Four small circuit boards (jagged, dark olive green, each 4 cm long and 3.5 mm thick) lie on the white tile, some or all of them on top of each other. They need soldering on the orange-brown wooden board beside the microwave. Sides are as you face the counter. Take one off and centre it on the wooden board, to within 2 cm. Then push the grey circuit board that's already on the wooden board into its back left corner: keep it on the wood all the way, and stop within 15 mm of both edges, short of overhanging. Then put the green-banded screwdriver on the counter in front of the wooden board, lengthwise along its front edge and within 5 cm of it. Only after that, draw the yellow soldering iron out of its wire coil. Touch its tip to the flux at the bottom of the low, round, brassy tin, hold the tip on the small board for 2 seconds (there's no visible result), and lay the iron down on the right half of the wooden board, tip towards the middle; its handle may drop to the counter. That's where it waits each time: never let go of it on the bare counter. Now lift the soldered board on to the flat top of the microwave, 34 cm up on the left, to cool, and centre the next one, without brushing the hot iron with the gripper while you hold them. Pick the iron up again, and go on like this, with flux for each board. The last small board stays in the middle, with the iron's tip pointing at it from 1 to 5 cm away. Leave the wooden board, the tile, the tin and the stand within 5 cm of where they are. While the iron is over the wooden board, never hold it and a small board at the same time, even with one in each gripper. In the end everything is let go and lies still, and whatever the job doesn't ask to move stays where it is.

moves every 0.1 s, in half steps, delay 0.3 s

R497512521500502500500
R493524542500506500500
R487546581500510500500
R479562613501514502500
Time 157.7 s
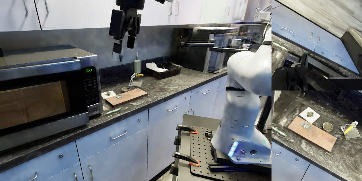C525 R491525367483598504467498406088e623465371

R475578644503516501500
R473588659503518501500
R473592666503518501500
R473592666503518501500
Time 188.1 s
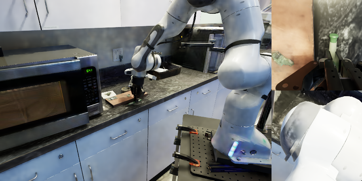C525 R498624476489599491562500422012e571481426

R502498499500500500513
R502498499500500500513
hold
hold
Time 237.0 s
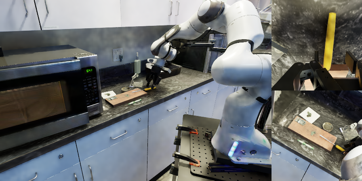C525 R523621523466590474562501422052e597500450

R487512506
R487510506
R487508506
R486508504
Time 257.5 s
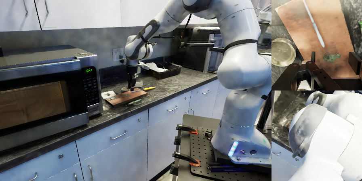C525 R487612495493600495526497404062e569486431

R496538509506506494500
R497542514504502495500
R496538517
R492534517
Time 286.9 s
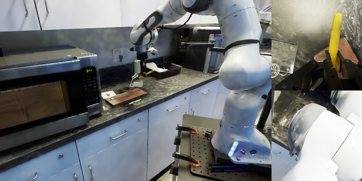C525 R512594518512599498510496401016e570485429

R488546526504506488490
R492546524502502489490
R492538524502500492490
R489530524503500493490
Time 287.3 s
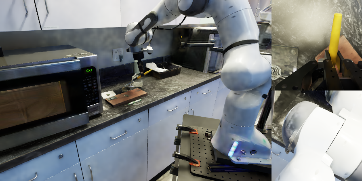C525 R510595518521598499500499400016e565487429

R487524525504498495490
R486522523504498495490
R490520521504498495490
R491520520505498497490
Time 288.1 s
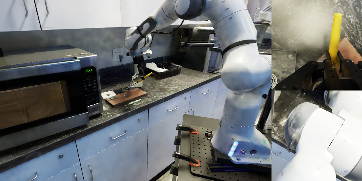C525 R511600518523597497498498400016e564490431

R491516515505498497490
R491516515505498497490
R491516515505496497490
R491516515505496497490
R492516514
R493510511
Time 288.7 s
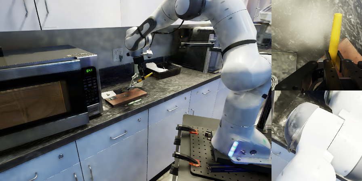C525 R511601518523597498498498400016e564490431

R495504510
R495502508
R499502506
hold
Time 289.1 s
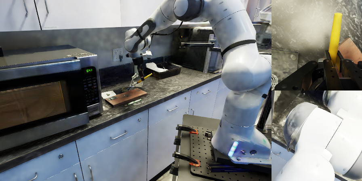C525 R510603519524597500499500400016e562491432

hold
hold
hold
hold
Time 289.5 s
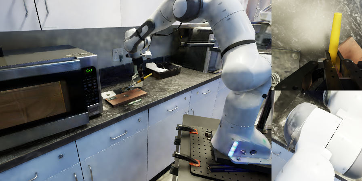C525 R510603520524597500499500400016e562492432

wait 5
R502480496
R502460496
R508446483498484501490
R515434467498468504490
R518444451495452508490
R522460434496444509490
R519480433498446511490
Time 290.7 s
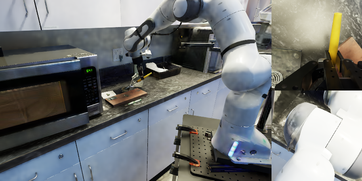C525 R510600521524597501501501400016e562491431

R522494437498450511490
R519500443496458509490
R514502451498462508490
R510504460498470508490
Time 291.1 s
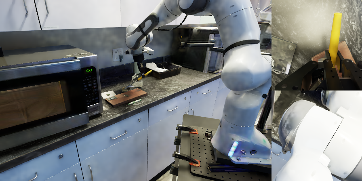C525 R511596516522598505523499403016e566485427

R506506465500474507490
R506508472500480507490
R506510480502484506490
R505508482502488506490
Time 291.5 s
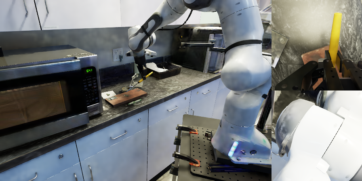C525 R512598511519598506537498407016e568481424

R506506487502490506490
R504502488502492506490
R502502489502492506490
R504504488500492504490
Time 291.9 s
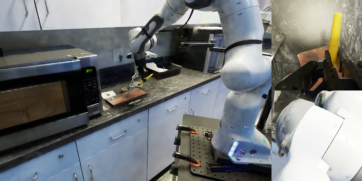C525 R513601509519598507541498409016e569481424

R504506488500492504490
R507506489500492504490
R507506489500494504490
R507508489500494504490
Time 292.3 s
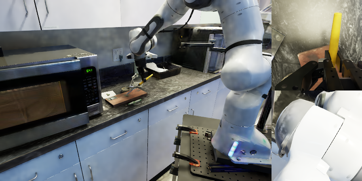C525 R513602510518598507541499409016e569481424

R507506489500494504490
R505506490500494504490
R505506490500492504490
R505506490500492504490
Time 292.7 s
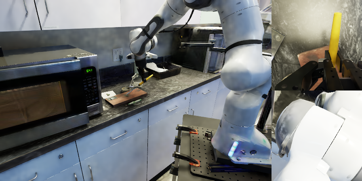C525 R513602510518598507541499409016e569481424

R505508490499492503490
R505508490499494503490
R505506490499494503490
R505504490499494503490
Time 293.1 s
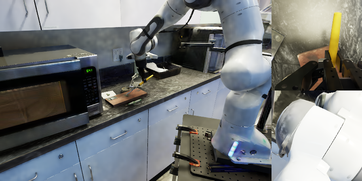C525 R513603510517598507542500409016e569481424

R504504491499494503490
R504502491499494503490
R504502491499494503490
R504502491
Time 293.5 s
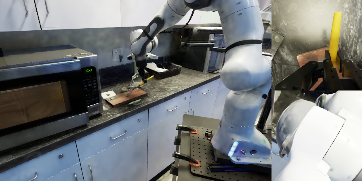C525 R514604510517598508542500409016e569481424

R505500492
R505498492
R503498498
hold
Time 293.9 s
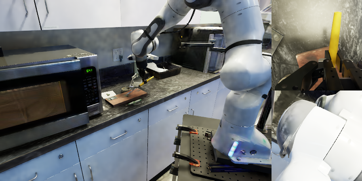C525 R514605509516598508544500410016e570481424

R502498503
R500498504
R500500504
R500498504
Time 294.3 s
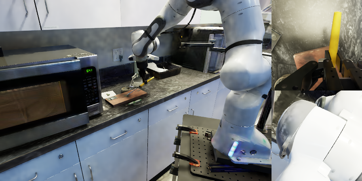C525 R514605508516598508545500410016e570480424

R500498504
R500498504
R500498504
R500498504
R500498504
R499498506
R499498506
R498498504
R498498504
R498498504
R498498504
R498498504
R501486509498500504490
R503472512495498508490
R514490529487490520490
R521510541476484534490
R525540551469480545490
R523562559465478550490
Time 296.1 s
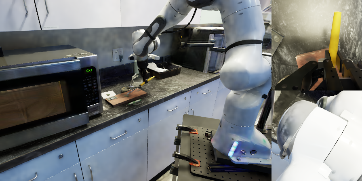C525 R515603510514599508545500411016e572480425

R509574556469480548490
R492578550473482543490
R477570538476484537490
R468560528478486533490
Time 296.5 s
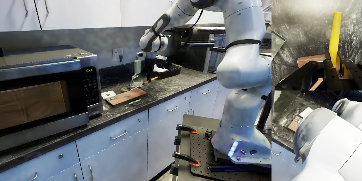C525 R522606516496600495554498416016e578482430

R465548520479488527490
R468540513482490523490
R472534508484494520490
R474530504486496516490
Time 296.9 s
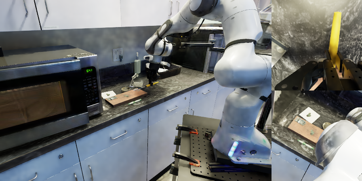C525 R524615523482597486560500420016e583490440

R477528501489498512490
R476524496490498511490
R478520495491498508490
R478518495491500508490
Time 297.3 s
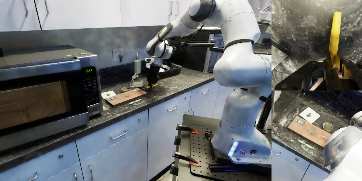C525 R524620525476595481563500422016e585495445

R480514494491500508490
R480510494493500507490
R480508494493500507490
R481506496493500507490
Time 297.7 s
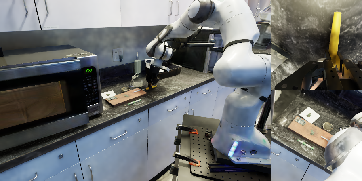C525 R523622525476595480564500423016e585497446

R482506495493500507490
R482508495493500507490
R485508495493500507490
R489506498496500505490
R494504499
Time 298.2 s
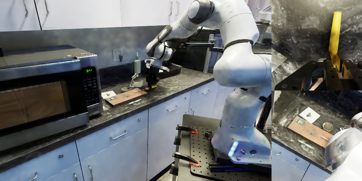C525 R522622525475595480564500423016e584498447

hold
hold
hold
hold
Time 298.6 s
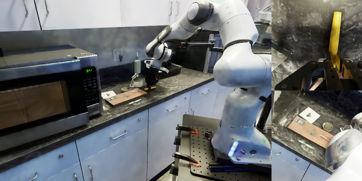C525 R520623524472593478564500423016e584499448

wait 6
R501498497499500498515
R501498497499500498515
R502498499500500500515
R502498499500500500506
hold
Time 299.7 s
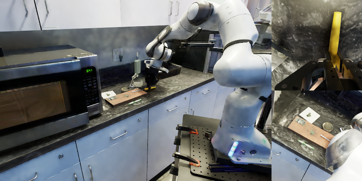C525 R520623524472593477564500423020e584499448

hold
R498478497502500499532
R494456494502500499532
R463442467506496491528
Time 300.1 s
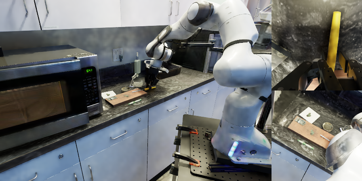C525 R520623524472593477564500423031e584499448

R431432440514492484519
R398442406520488476510
R379458383526486470500
R375472380532486468500
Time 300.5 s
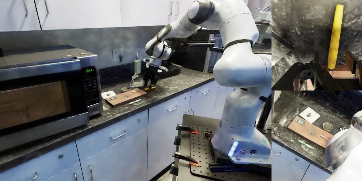C525 R517619523472593478565501424057e583497446

R383484387534486467500
R410492410531490471500
R428496432530492476500
R449504457526496481500
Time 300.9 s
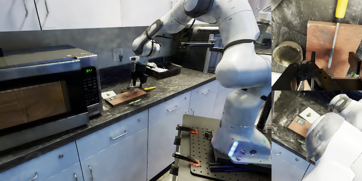C525 R497613507485597483572500431062e574490437

R464512473522498486500
R479524490518500491500
R488532500515502493500
R495538510514502496500
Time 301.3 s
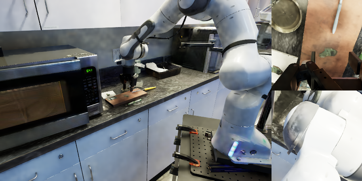C525 R483613493496600492577498436062e564488430

R498540515512504497500
R496538517511504498500
R495534515511504498500
R495526515511504498500
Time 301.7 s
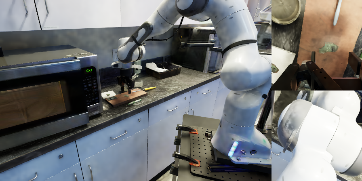C525 R481615490500600495578497437062e562489429

R492522514512502500500
R492516514510502501500
R492512514510502501500
R494510513509502499500
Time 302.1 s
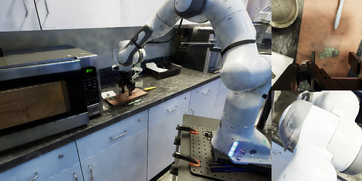C525 R482619490500600496577497437062e561491430

R494510513509502499500
R494510513509502499500
R495508510509504499500
R494506506506502498500
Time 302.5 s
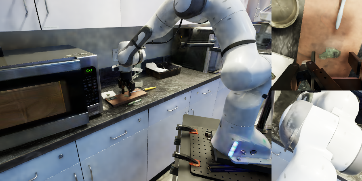C525 R482620491500600496578498437062e560491430

R497504502
hold
hold
hold
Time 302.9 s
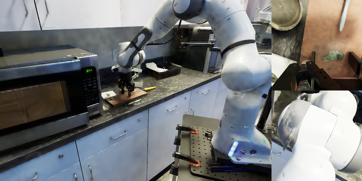C525 R481621492500600500577500436062e559491430

hold
hold
hold
R500498500498500501460
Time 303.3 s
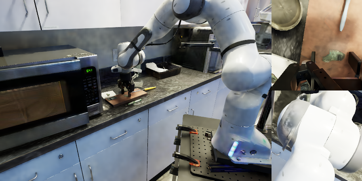C525 R481621492500600500577500436062e559492430

R500498500498500501460
R500498500498500501460
R500498500498500501460
R501500497498500501461
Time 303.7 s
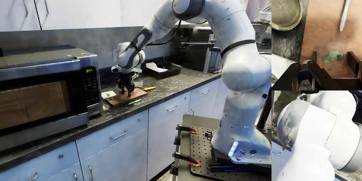C525 R481621492501600500577500436053e559492430

R501500497498500501461
R501478497498500501461
R501458497
R499410491498506501490
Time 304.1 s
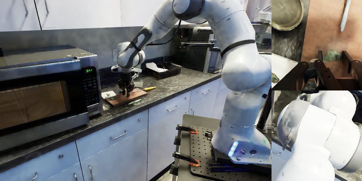C525 R481621492500600501577500436040e559491429

R497368483497512502490
R492328465494526506490
R489306448494538509490
R487302435492548510490
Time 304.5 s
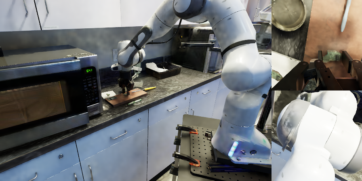C525 R480617493499600501576501435040e560489428

R491306425491554513490
R492316420491558513490
R493322417491558513490
R492324415491560513490
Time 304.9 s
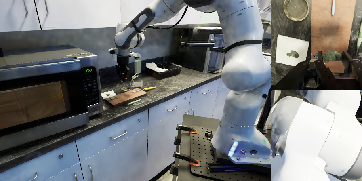C525 R476590490494600501563504423040e566480420

R492326415491560513490
R483328416491560513490
R474330417490560514490
R447338415490560514490
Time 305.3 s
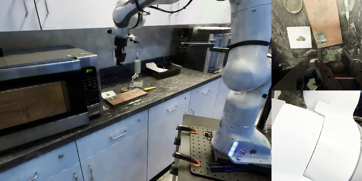C525 R472564482487599501538506408040e573471409

R423348416490560514490
R387384418490556514490
R362418424490550511490
R347464438490538506490
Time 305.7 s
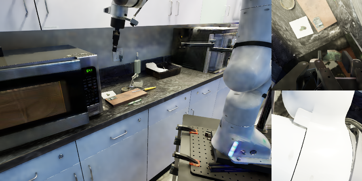C525 R467539472480598505508506401040e578466399

R336498454492530503490
R347524471494522502490
R362534483494518499490
R389536490496514498490
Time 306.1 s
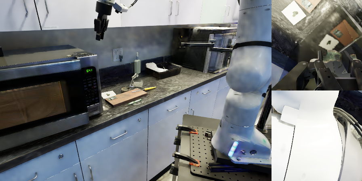C525 R449524459474596507484503401040e573468398

R410532493497512499490
R439530496499508498490
R461530499
R477528501
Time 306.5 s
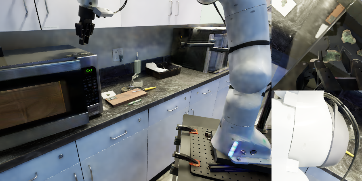C525 R431530455473596507475501403040e560475404

R487524501
R489520502
R489518502
R491516501
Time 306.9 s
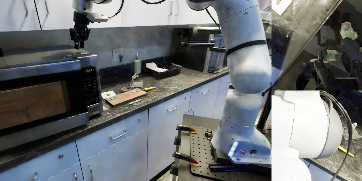C525 R426535455474596507473499404040e555479406

R493516500
R494512499
R494510499
R497508499
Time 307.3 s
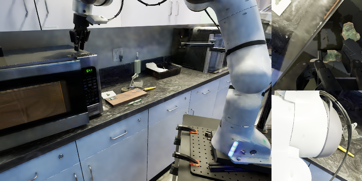C525 R425537455474596506473499404040e555480407

R497506499
R497506499
R497506499
R496504498
R499504498
hold
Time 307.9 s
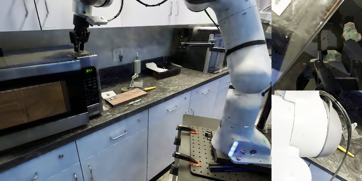C525 R425538455474596507473499404040e554480407

hold
hold
hold
hold
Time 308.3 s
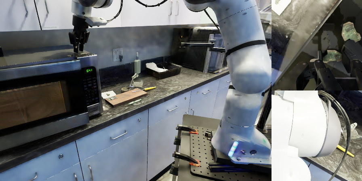C525 R424539455474596508473500404040e554480407

R499498498498500501514
R499496498498500501512
R501496497498500501512
R501498497500500500505
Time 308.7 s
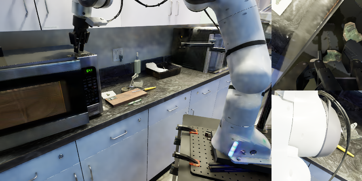C525 R424539455474596508473501404040e554480407

hold
hold
hold
hold
